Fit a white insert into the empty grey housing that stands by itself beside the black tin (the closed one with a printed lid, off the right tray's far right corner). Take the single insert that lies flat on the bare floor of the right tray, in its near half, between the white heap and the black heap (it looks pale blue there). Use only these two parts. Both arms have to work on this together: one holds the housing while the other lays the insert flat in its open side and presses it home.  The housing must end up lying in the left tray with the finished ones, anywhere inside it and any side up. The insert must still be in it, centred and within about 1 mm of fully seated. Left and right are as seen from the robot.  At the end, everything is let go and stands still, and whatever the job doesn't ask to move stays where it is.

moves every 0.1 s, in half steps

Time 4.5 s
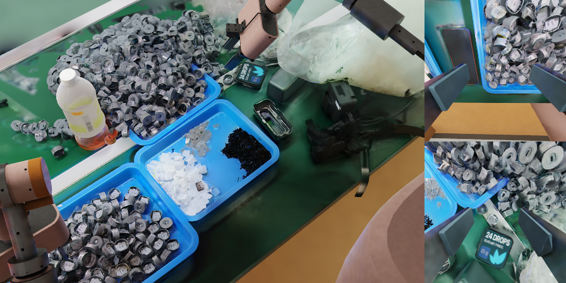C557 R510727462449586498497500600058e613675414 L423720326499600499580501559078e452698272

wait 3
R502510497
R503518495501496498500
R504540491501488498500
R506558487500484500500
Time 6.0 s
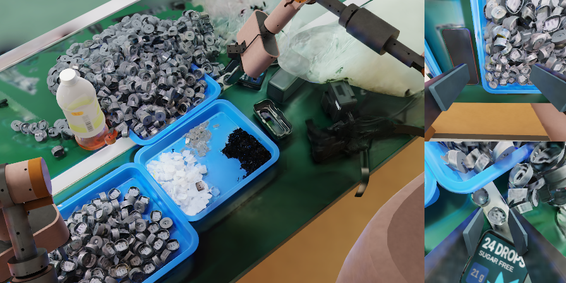C557 R511742460450586494487499599031e611679410 L423720326499600499580501559078e452698272

hold
hold
R497506500
R496510502497500500500
R497512500
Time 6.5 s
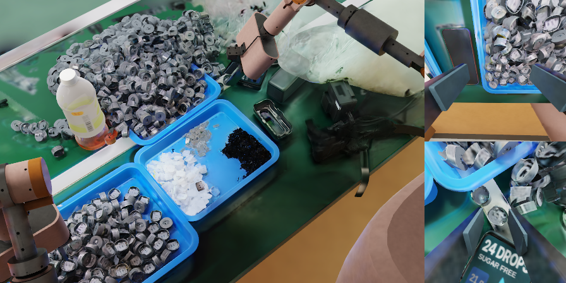C557 R511743459450587493487500599031e611678410 L423720326499600499580501559078e452698272

R498512499
R498512499
R500512500
R500512500
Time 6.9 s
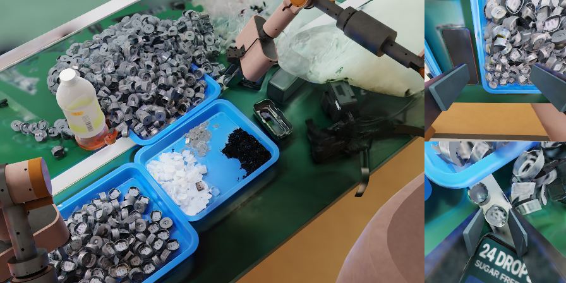C557 R510745460450586493487500599031e610678410 L423720326499600499580501559078e452698272

R500512500
R500500500
R500500500
hold
hold
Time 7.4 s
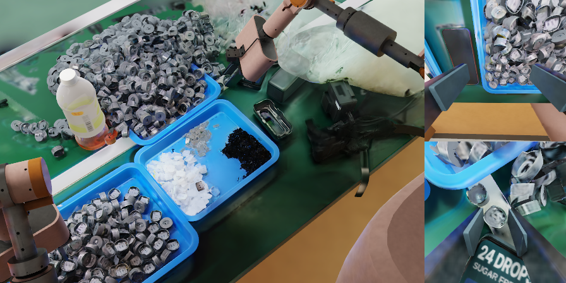C557 R510745460450586493487500599031e610678410 L423720326499600499580501559078e452698272

R500500500500500500470
R500498500500500500470
R501500498500500500475
R500500500500500500475
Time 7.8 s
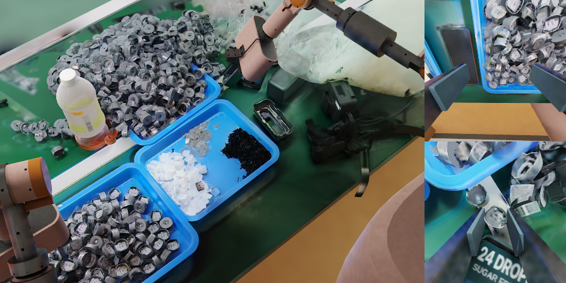C557 R510745460449586493487500599027e610678410 L423720326499600499580501559078e452698272

R500500500500500500474
hold
R500486500 L511500505504508501500
R500476500 L524500512508516499500
R500444500 L550502523518530498494
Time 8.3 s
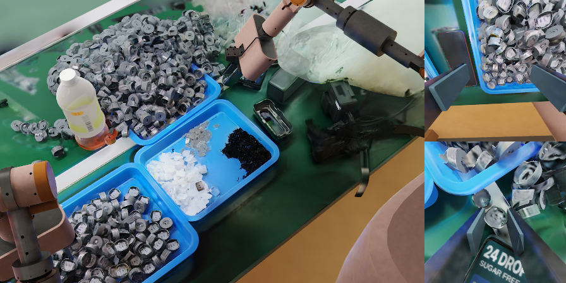C557 R510742459450586493487501599027e611679410 L426720328500600504585498552076e454699270

R500420500 L570502532526544498494
R501414471502506501490 L584504537528552498492
R502420441502514501490 L587504539529552496494
R507450410503516500490 L590504538532554496492
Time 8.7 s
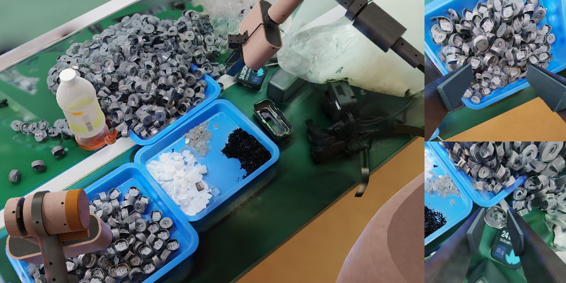C557 R511726451449586497496501600027e615683409 L443720336507597524598490515067e459705263

R505474394503520500490e519568438 L593504538532556496493
R508486386502522501490e514566427 L594504536531554497492e533522467
R505482384500522503490 L591504537531554497493e531518470
R506482387502520501490 L591502537531554495492
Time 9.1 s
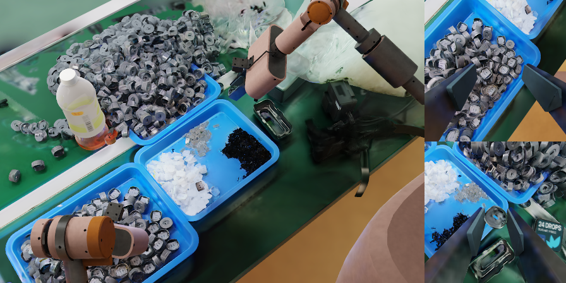C557 R513722429450586506514501599027e618694396 L462721344522589540595490471056e465709256

R506482387503520500490 L590502536529552496493
R506482387503520500490 L591504534529552496491
R505482384502520501490 L593506531529554496493
R505484384502522501490 L587506522536534486500
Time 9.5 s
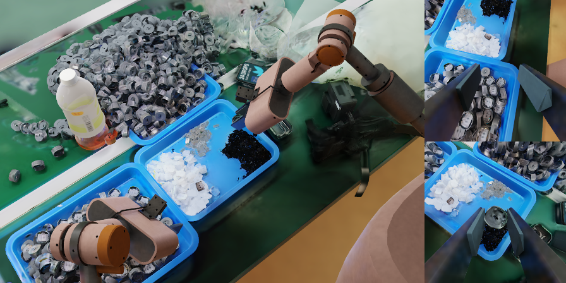C557 R514719406452586515531500595027e617701383 L481721352541577548577499436047e469711250

R505488384500522500490e488516448 L581506513540514477500
R506496383500522500490e490514452 L576512499543496469500
R508504386503520500490 L577510495546486462500
R511510383502520501490 L577512488546482459500
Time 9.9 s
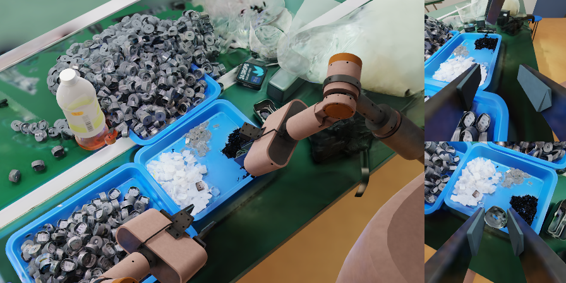C557 R516719384455586524547501588027e614704371 L497722353554546570578505437047e488714230

R511512383500522500490 L576512485546482459500
R509512392500520500490e483504451 L571512486543484459500e581478405
R506510404500518500490e482498466 L565512487537486460500e552478429
R503504436503510500490 L545512488525490471500
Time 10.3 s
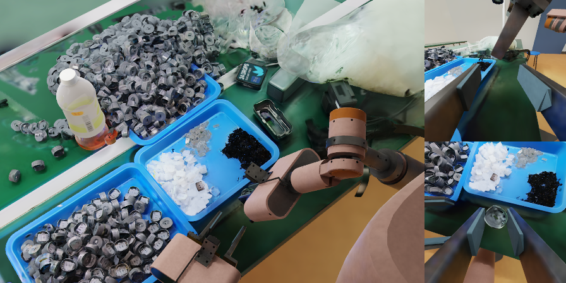C557 R518721363459586530560501580027e611705360 L511723351554508584584503446047e505711214

R503502458501506498490 L527510492514494480500
R502502480 L511504498507496490500e501498491
R500500493e498498513 L503502500e490500493
Re499498519
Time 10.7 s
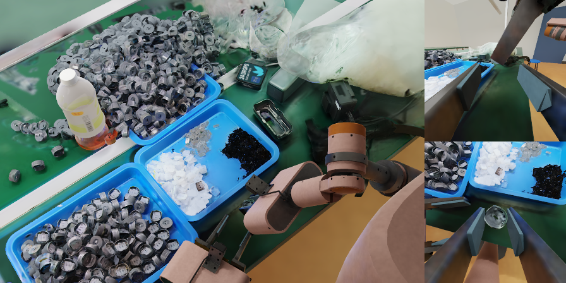C557 R518722359460587530562501579027e610705358 L513723350552500586586500448047e507710212

hold
hold
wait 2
L506500509
L512498518
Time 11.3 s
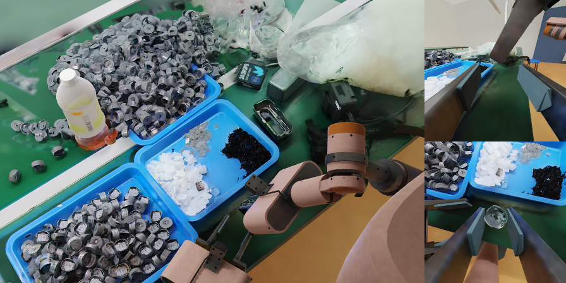C557 R518721359460586530562501579027e610705359 L514724351552500586586500448047e507711212

L522498535498500499493e482508519
L529496549498500499493e476512527
L526498540500502500491
L518498527502502501493
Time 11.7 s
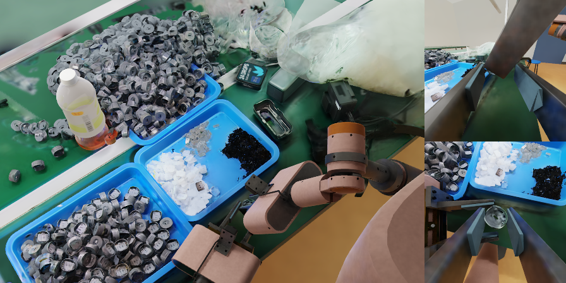C557 R518721359460586530562501579027e610705359 L519723359552500585585500448036e505712217

L508500513
L504498505e487502498
L500500500500500500465e485500494
L500500500500500500465
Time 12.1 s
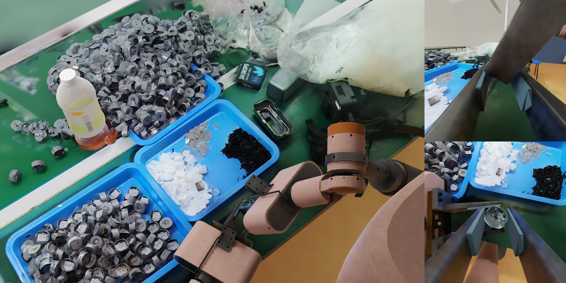C557 R518722359460586530562501579027e610705359 L519723360552500586586500448025e503713218

L500500500500500500476
L500500500500500500476
L500500500500500500476
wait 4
R500500500500500500514
R500500500500500500510
hold
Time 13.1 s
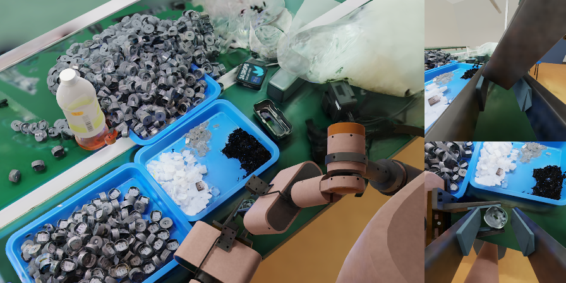C557 R518722359460587530561501579038e610705359 L519723360552500586586500448025e503713218

hold
hold
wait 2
R500484500
R500466500
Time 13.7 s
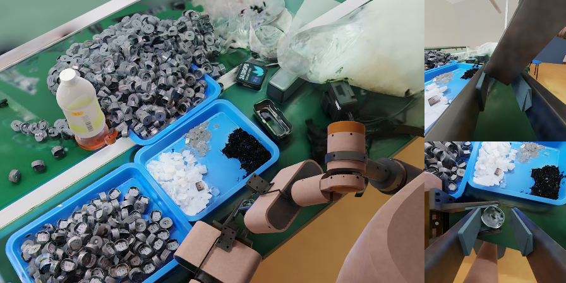C557 R519720359461587531562500579037e609704361 L519723360552500586586500448025e503713218

R495458511500484503500
R489456516500466507500e499484575
R487476525499452509500e525490600
R487494532501442508500
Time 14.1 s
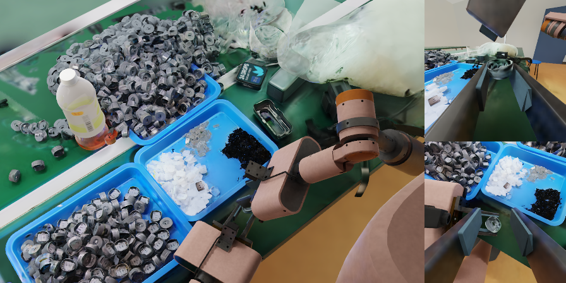C557 R516713362450585517536502593037e611702373 L519723360552500586586500448025e503713218

R489504534499440509495
R489506534499440509495
R489508536499442509500
R489510536497442508500
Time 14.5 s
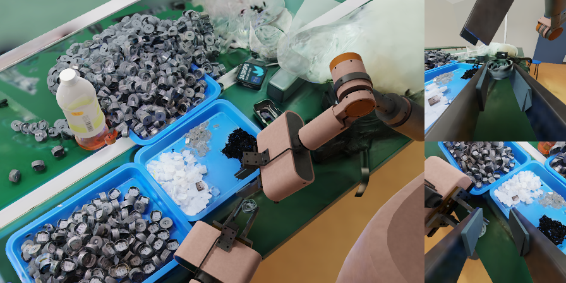C557 R513714367442581492489503599033e621700388 L519723360552500586586500448025e503713218

R488510535497440508495
R487510532497442508495
R488514531497442508500
R488516528497442508500
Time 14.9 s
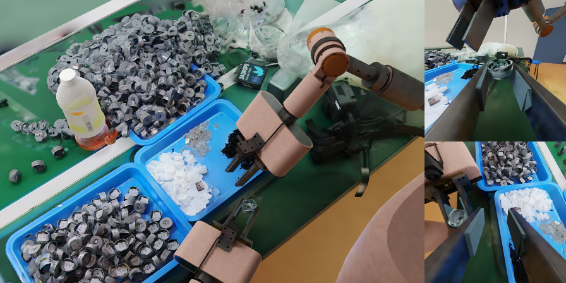C557 R510716371446578468450500587029e624696399 L519723360552500586586500448025e503713218

R480536535494446505500
R473554542491448506500
R470580540489458505500
R467598533489466505500
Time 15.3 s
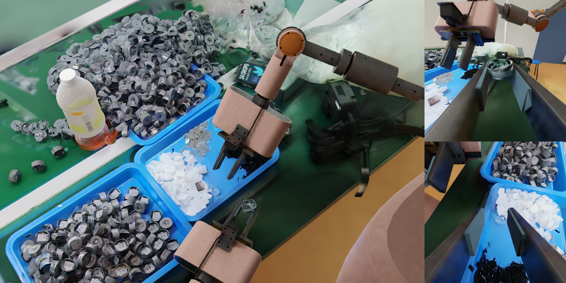C557 R504730380459572445418498558029e615689402 L519723360552500586586500448025e503713218

R478576521492478501500
R486548512494488498500
R491518503497494500500
R497506500
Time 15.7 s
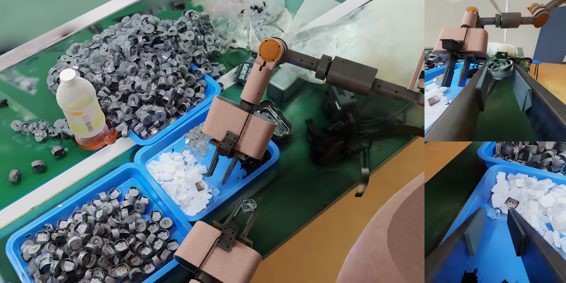C557 R502739383464571439414499551029e607686400 L519723360552500586586500448025e503713218

hold
hold
R500500497500500500471
R496502495500500500471
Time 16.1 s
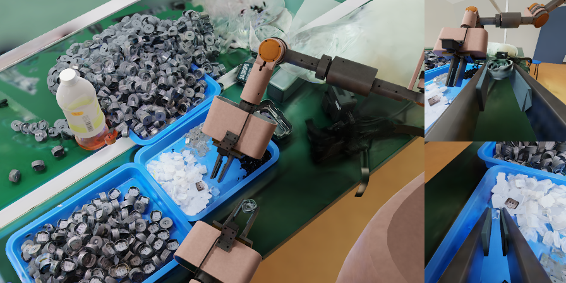C557 R502738382464570439414499551005e607686400 L519723360552500586586500448025e503713218

R496504492500500500490
R495506489
R497506491
R497508491
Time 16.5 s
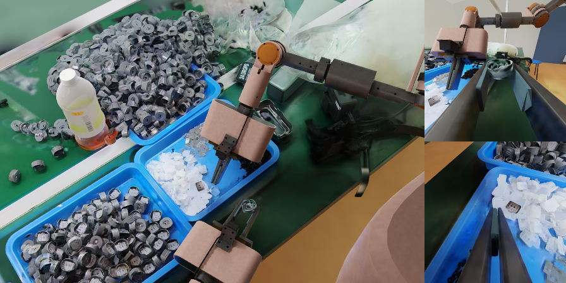C557 R501739381464570439414499550000e606686399 L519723360552500586586500448025e503713218

R497508491
R498508489
R498506489
R495506489
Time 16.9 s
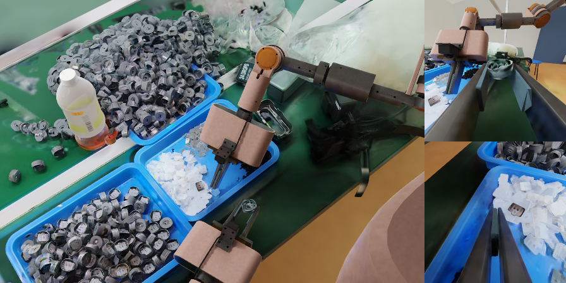C557 R500741379464570439414499550000e606687398 L519723360552500586586500448025e503713218

R495506489
R495508489
R497508491
R499508492
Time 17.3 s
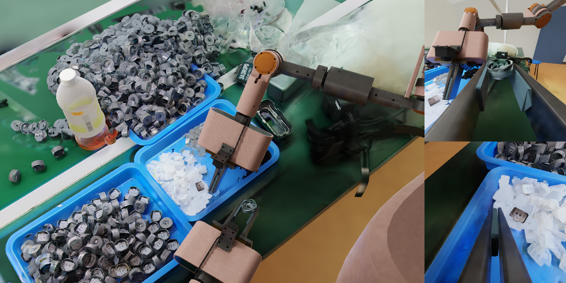C557 R499742377464570439414499550000e605687397 L519723360552500586586500448025e503713218

R499510494
R498512496
R498514499
R500514500
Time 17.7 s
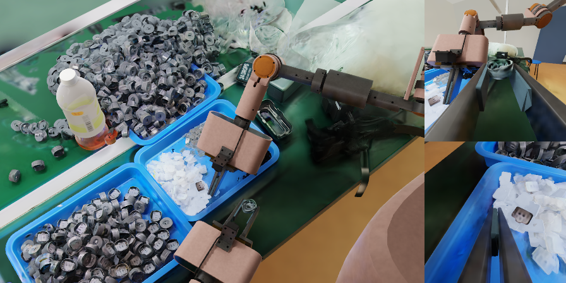C557 R499744376464570439414499550000e605687396 L519723360552500586586500448025e503713218

R500512500
R500500500
R500500500
R500504500
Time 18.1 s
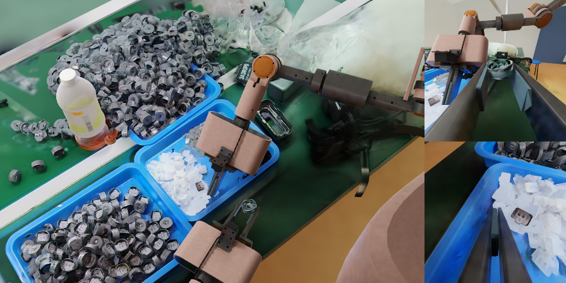C557 R499744376464570439414499550000e605687396 L519723360552500586586500448025e503713218

hold
R502506504
R503508507504500498500
R505508513508500496500
R506506519509500494500
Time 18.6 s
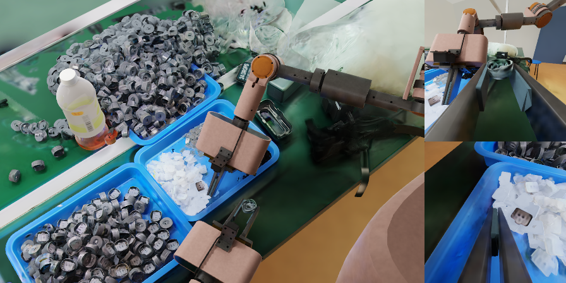C557 R499744376465572440413500550000e604687396 L519723360552500586586500448025e503713218

R505504521511500495500
R507506522512500494500
R506506523512500494500
R507506525512500494500
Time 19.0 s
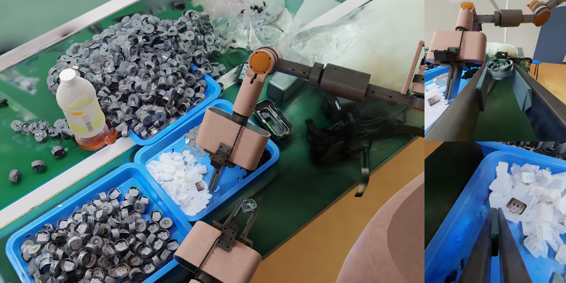C557 R499744380468577445413499550000e604685398 L519723360552500586586500448025e503713218

R507504522512500494500
R507504522511500495500
R504496515504514498514
R501486508500530500508
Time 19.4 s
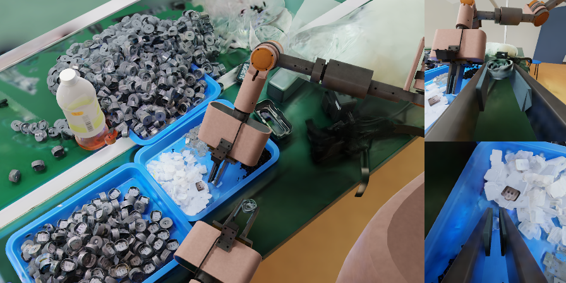C557 R501744384466581451418500557008e606685400 L519723360552500586586500448025e503713218

R500484500497534505520
R496482492494532508519
R499492494497518505506
hold
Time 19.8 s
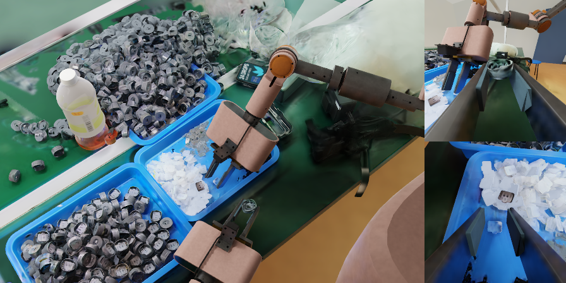C557 R500742383456578456429500571028e614691399 L519723360552500586586500448025e503713218

hold
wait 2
R500504503500506500500
R505508503501514498500
R506510502501512498500
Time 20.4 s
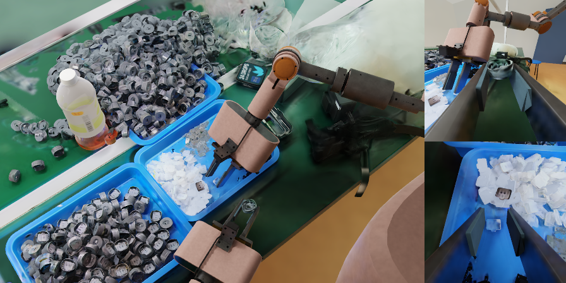C557 R501742384454579459434500575028e616692398 L519723360552500586586500448025e503713218

R504512501500506500500
R503512502
R502512501
R500512500
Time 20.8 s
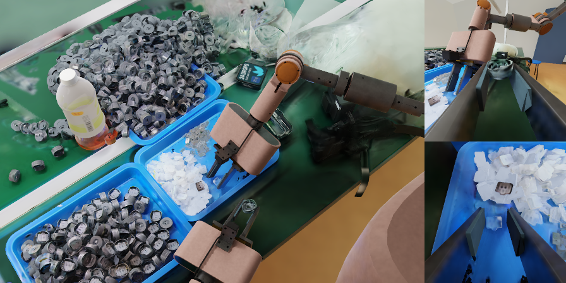C557 R501744384453578460435500576028e617694398 L519723360552500586586500448025e503713218

R501514498
R500512497
R500500500
R500500500
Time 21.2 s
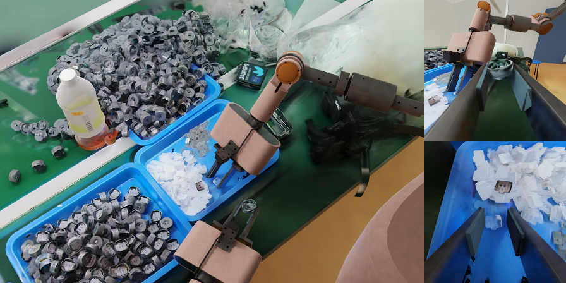C557 R501745385452578460436500576028e618694398 L519723360552500586586500448025e503713218

R501502498
R503500500
hold
R500500500500500500472
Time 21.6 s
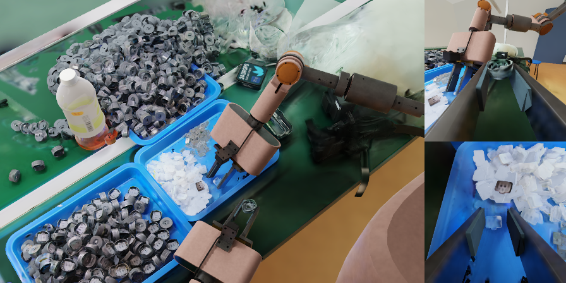C557 R501745384452578460435500576023e618694398 L519723360552500586586500448025e503713218

R500500500500500500472
R500500500500500500482
R500500500500500500482
R500500500500500500482
hold
R500486503
R500470503
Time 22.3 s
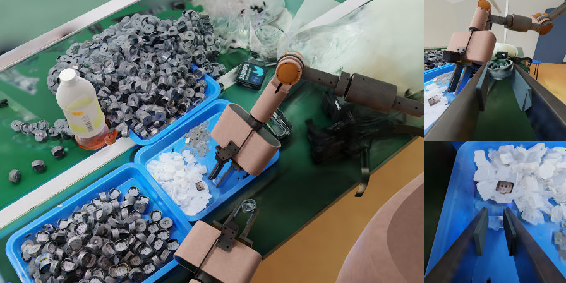C557 R501744384452578460436500576019e618693398 L519723360552500586586500448025e503713218

R505434503
R505404503
R510410490500478503490
R516428477500456503490
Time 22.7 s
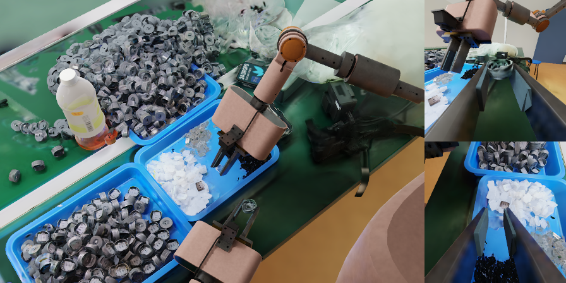C557 R504728383456578455427499569019e615689402 L519723360552500586586500448025e503713218

R520444468498448499490
R522452462498444499490
R523456457500442497490
R524456456501442498490
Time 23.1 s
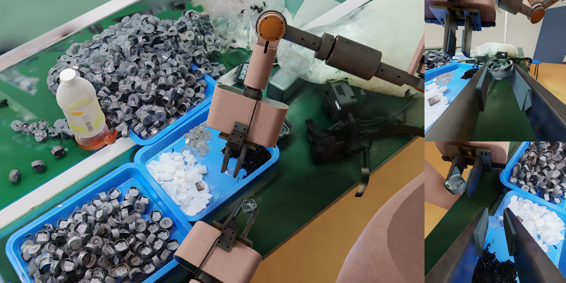C557 R509719375479578442406499533019e604679405 L519723360552500586586500448025e503713218

R523456453500440500490e429454480
R525456454498440499490e426452473
R523456453500442497490
R524460456501442498490
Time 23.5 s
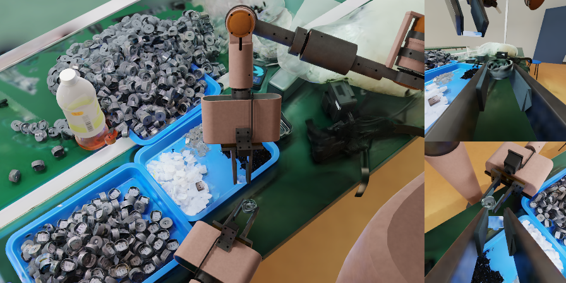C557 R514711366503579438400499494019e591670401 L519723360552500586586500448025e503713218

R524492448501462498490
R525524439501484498490
R517538461500494500490e508538471
R506536487e503526478
